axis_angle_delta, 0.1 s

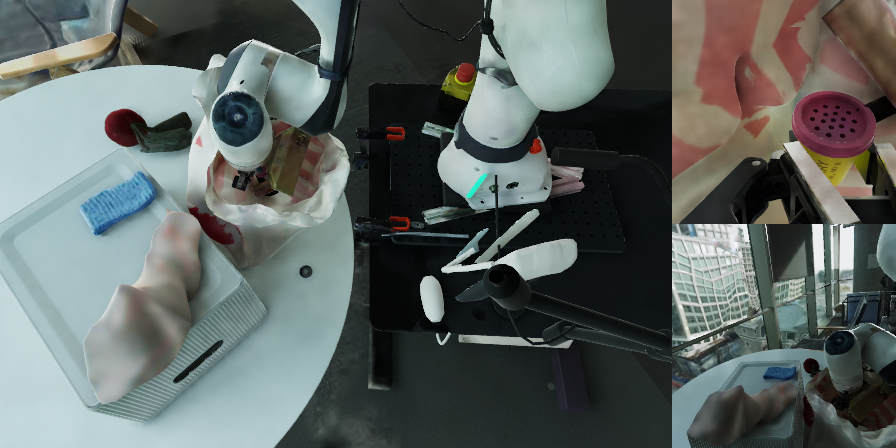R 452 1 25, 16 -41 -90, 24 90 -37, 41. Camera 243 514 777, 3 -45 -89, -100 -7 0

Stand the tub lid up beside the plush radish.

position: -0.1 0.0 0.1; gripper: 0.1
